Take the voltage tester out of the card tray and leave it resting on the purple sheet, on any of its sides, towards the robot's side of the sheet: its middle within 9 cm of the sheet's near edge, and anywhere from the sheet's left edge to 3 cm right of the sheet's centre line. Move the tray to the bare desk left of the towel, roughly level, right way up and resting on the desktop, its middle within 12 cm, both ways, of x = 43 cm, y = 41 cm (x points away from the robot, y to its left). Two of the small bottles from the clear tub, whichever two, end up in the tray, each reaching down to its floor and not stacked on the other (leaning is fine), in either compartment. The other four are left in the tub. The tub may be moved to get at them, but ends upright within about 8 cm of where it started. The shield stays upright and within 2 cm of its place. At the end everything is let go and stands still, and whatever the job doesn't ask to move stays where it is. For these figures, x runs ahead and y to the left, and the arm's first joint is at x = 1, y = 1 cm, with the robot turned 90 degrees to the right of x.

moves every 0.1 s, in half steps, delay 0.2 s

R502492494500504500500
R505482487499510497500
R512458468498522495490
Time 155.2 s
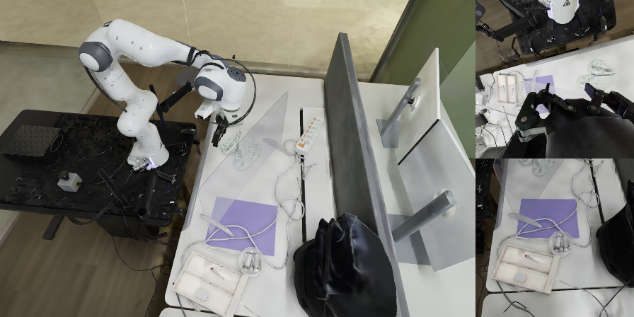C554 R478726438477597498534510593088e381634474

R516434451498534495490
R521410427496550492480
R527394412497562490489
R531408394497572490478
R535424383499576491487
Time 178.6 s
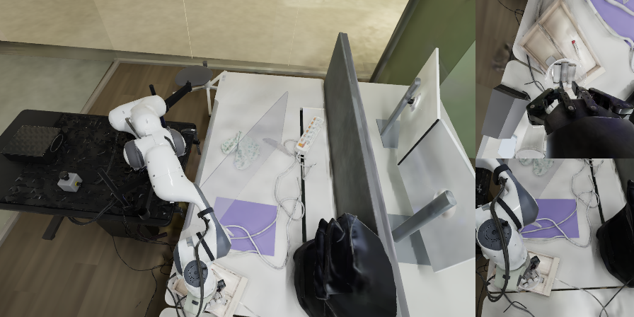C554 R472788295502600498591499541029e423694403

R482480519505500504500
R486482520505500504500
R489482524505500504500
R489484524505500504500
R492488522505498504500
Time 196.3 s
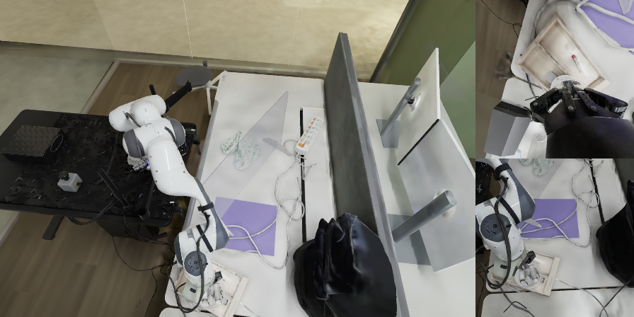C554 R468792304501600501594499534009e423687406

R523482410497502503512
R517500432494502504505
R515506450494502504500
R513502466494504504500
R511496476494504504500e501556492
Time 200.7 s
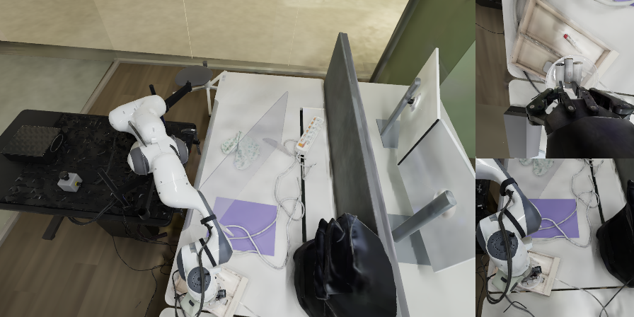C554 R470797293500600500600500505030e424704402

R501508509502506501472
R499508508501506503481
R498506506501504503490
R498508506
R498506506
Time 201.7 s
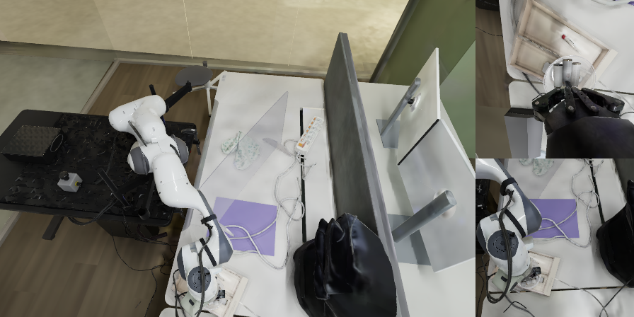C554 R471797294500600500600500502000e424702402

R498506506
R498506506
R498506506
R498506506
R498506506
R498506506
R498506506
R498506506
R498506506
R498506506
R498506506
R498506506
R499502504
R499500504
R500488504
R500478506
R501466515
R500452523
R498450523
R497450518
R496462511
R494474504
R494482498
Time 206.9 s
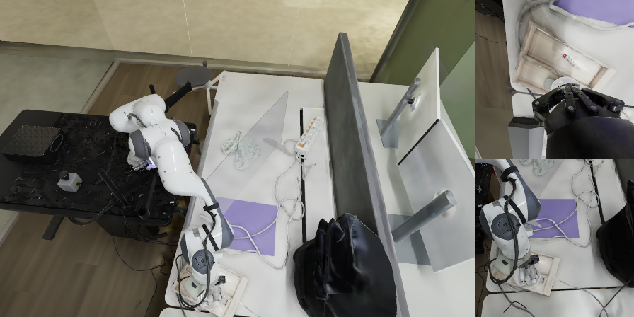C554 R470800307498600500600502503000e428687409

R504510501
R504510501
R504510501
R504510500
R504508500
R504508500
R504508500
R504508500
R504508500
R503504499
R503500499
R503488499
R501476496
R503460493
R502444488
R502438473501500496514
R500438460503500497510
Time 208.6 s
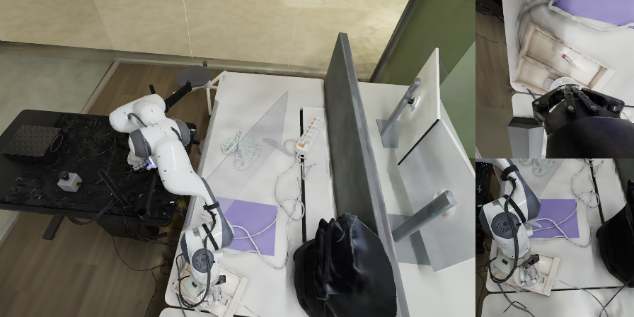C554 R470797306499600498600501503001e427687409

R498448442504500500523
R500458427504500500514
R501474430504498501518
R504490438504498501509
R505502457504498501505
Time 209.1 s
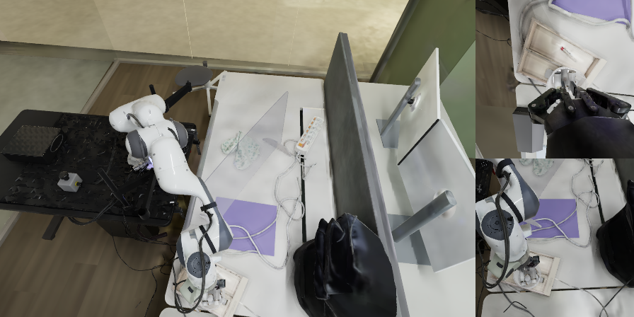C554 R470787298500600499600500501025e425689407

R509506471
R508504484
R508500490
R505496493
R504494495
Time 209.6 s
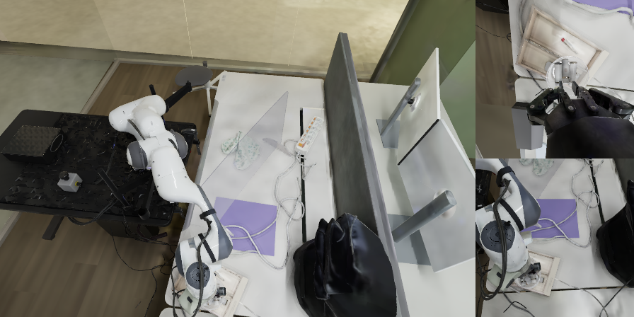C554 R470789294500600499600500502029e424698403

R505490493
R509484488
R513478488
R514478492
R510486495
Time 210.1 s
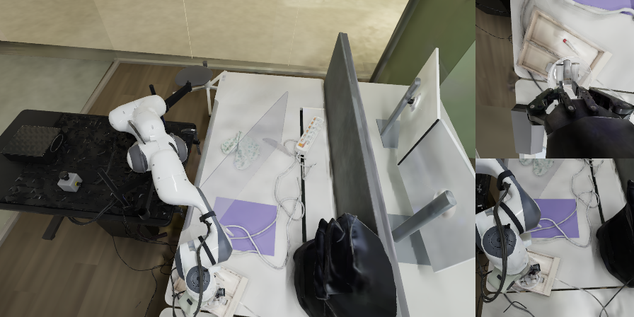C554 R470789293499600501600501503029e423701402

R504494500
hold
R497504501
R497504501
hold
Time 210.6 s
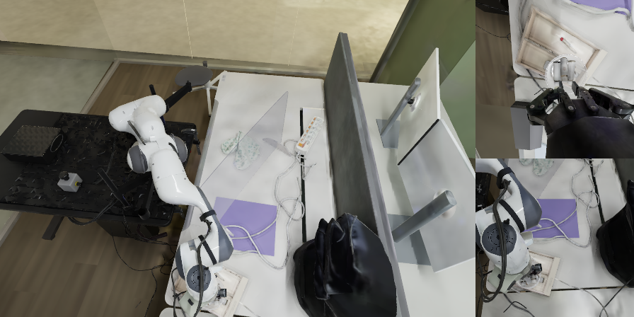C554 R471788293500600501600500502029e423702402

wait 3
R498502499
R499506497
R500516496
R498526493498498499500
R501532492
R504534491
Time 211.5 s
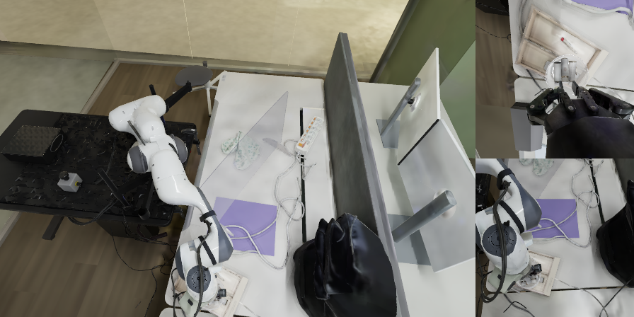C554 R470789293499600501600501502029e423703402

R506532489
R507530488
R509526488
R508524490
R508520490
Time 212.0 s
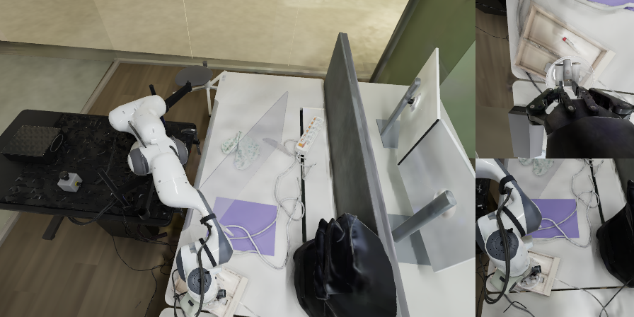C554 R469796294499600502600501502029e423705401

R508514490
R508510490
R507506492
R508504490
R508504490
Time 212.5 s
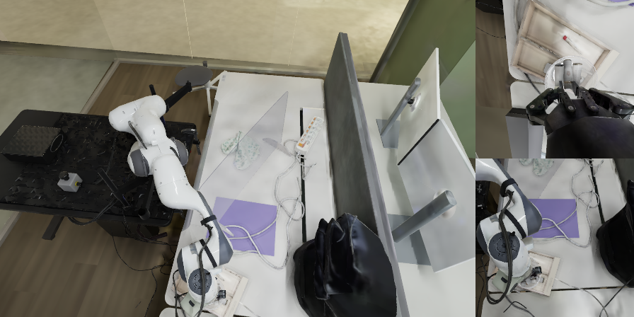C554 R470797294499600501600501502029e424706401

R507504492497498497470
R505504491498498499470
R504504495498498499472
R501504496498498499477e499508497
R501504498500498500478
R501504498500498500478
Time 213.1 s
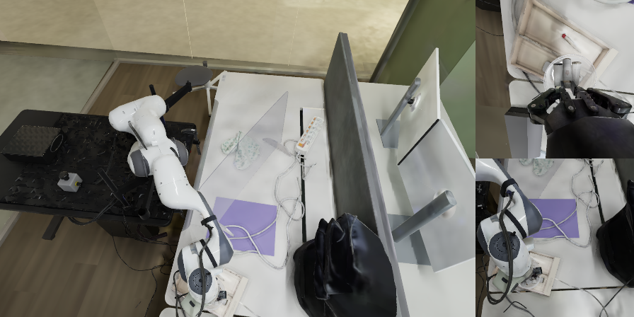C554 R470797293499600500600501502022e424707401

R501504498
hold
R497504501
R497504501
R497504501
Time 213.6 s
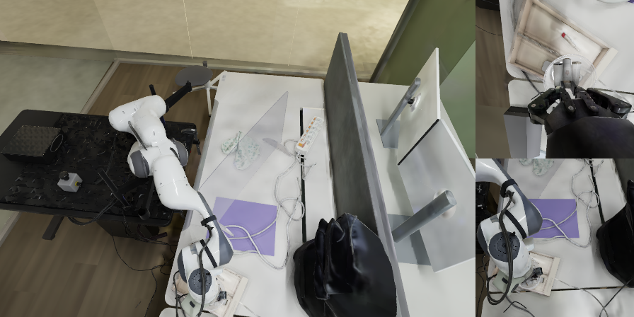C554 R471797292500600500600500503021e423707401

R497504501
R497504503
R497504503
R497504503
R497504503
R497502503
R497502503
R497502503
R497502503
R497502503
R497502503
R497498503
R497494503
R497482503
R497468501
R497446501497500501490
R497424501e503432514
R494408504495500502490
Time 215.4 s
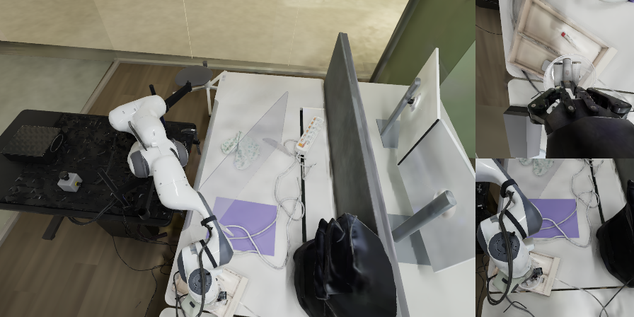C554 R471796291501600499600499503021e423706401

R493396508495500502490e505400526
R489410513
R487426518498500506490
R483452522500498506490
R483470523502498507490
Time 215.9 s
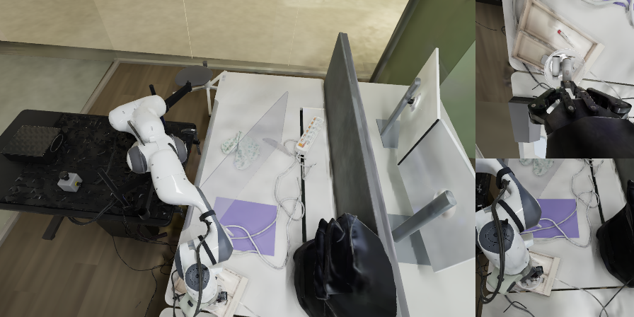C554 R473783289503600495600497503021e423701402

R482480521502500507490
R482482519500500506490
R483482517500500506490
R485478518500500506490
R484480520502500507490
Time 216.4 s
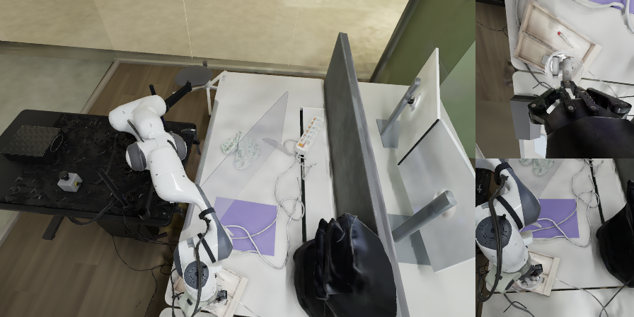C554 R472782289503600494600498504021e423697403

R484490520502500505490
R482504519505502504490
R481518516505502504490
R486524510
R494520504
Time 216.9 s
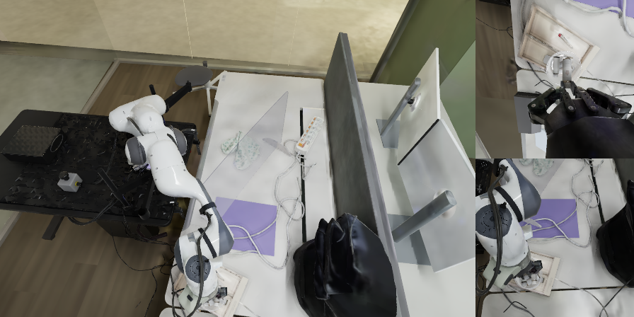C554 R471777291501600494600500504021e424693404

R501510498
R506500496
R507498494
R505498493
R503498493
